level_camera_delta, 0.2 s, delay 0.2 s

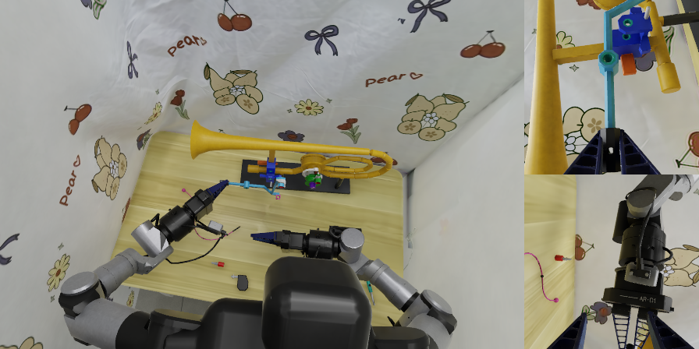R -6 1105 290, -99 12 7, -13 -99 -9, 49. L -98 1081 457, 75 5 66, -10 99 3, 15. Camera 1292, 1 91 41, 100 -1 0

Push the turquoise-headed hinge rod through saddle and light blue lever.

R519552432491467476499 L500500500500500500485
